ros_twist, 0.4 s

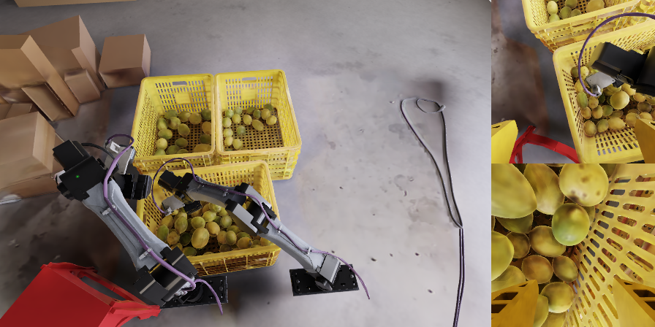R 348 242 159, 30 12 -95, 86 40 32, 60. L 252 348 500, 51 -1 -86, -19 -98 -11, 93. Camera -135 43 1158, 54 -3 -84, -8 -100 -1

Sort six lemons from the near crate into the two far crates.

right_twist: {linear: {x: 0.011, y: 0.020, z: -0.044}, angular: {x: 0.00, y: -0.01, z: 0.17}}
right_gripper: {position: 0.060}
left_twist: {linear: {x: -0.001, y: 0.002, z: -0.001}, angular: {x: 0.01, y: -0.01, z: 0.00}}
left_gripper: {position: 0.093}
